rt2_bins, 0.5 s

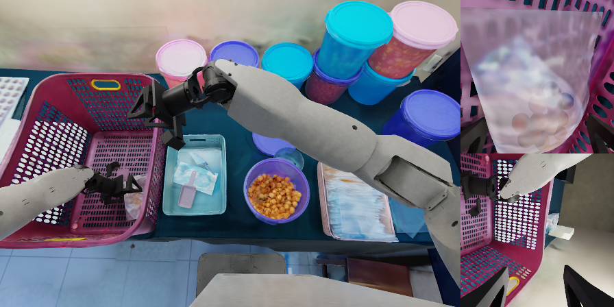R 457 275 448, -15 89 -43, -10 42 90, 49. L 385 454 25, -2 -44 -90, 26 -87 42, 89. Base. Head 0 66. Camera 166 61 896, 41 1 -91, 1 -100 0

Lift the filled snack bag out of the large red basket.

0 128 128 128 128 128 128 113 131 122 128 129 127 128 1 128 128 128 128 128
